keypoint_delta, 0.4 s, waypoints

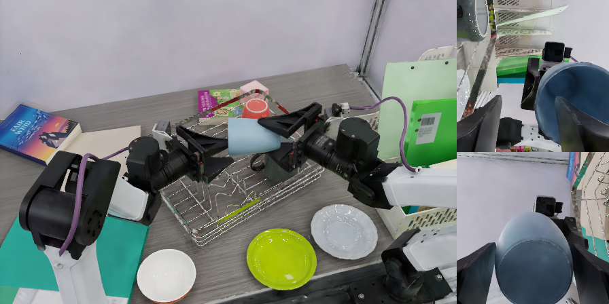R 80 647 679, -73 2 69, 8 100 5, 68. L -4 696 676, 76 1 64, -2 -100 4, 48. Camera 890, 0 72 69, 100 0 0

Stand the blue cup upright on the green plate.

R500500500503541502497459498 L513495504498498501499498503
